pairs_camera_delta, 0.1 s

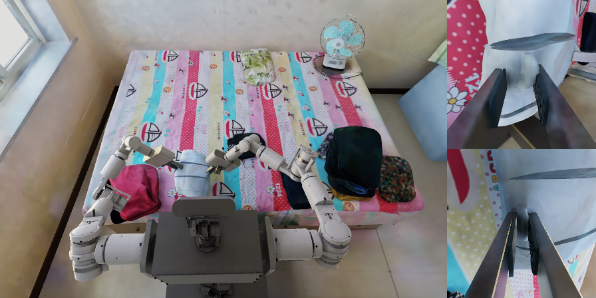R -78 124 1362, -56 44 71, -83 -37 -42, 10. L -249 104 1361, 67 45 59, 74 -35 -57, 23. Camera 1331, -1 -56 -83

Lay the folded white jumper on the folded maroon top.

R: position x=-29 y=-16 z=-25 rotation rx=+0.7 ry=+0.5 rz=-0.8 grip=-10 | L: position x=-29 y=-17 z=-25 rotation rx=+0.6 ry=+0.1 rz=+0.0 grip=-23
